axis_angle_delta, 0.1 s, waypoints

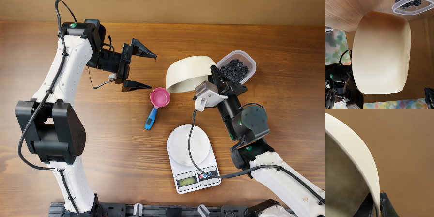R 386 -96 270, 94 33 4, 16 -54 83, 4. L 395 77 241, -8 -94 -33, 98 -13 15, 88. Camera 71 33 827, 34 1 -94, 2 -100 0

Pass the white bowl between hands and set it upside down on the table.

right position: -0.4 -0.3 -1.2; rotation: -0.37 0.51 -0.78 1.7; gripper: 0.0
left position: 0.2 -0.2 -0.1; rotation: -0.36 0.92 0.17 1.6
